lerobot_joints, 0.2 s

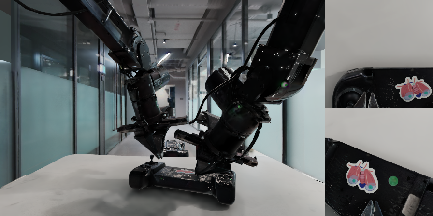R joints 27 116 55 17 -1 30, 410 -63 41, 58 35 -74, 10 -93 -36, 0. L joints -30 137 113 -44 4 -12, 468 20 63, 25 -25 -93, -33 -93 16, 4. Camera -23 7 182, 100 1 -2, 1 -100 0
{"right_j1.pos": 26.9, "right_j2.pos": 115.9, "right_j3.pos": 55.1, "right_j4.pos": 17.0, "right_j5.pos": -0.8, "right_j6.pos": 30.3, "right_grip.pos": 0, "left_j1.pos": -29.7, "left_j2.pos": 136.9, "left_j3.pos": 113.5, "left_j4.pos": -44.1, "left_j5.pos": 3.9, "left_j6.pos": -11.7, "left_grip.pos": 5}

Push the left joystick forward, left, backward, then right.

{"right_j1.pos": 27.1, "right_j2.pos": 116.2, "right_j3.pos": 54.3, "right_j4.pos": 15.8, "right_j5.pos": -0.7, "right_j6.pos": 30.5, "right_grip.pos": 0, "left_j1.pos": -28.1, "left_j2.pos": 140.3, "left_j3.pos": 119.4, "left_j4.pos": -46.8, "left_j5.pos": 4.8, "left_j6.pos": -10.8, "left_grip.pos": 4}
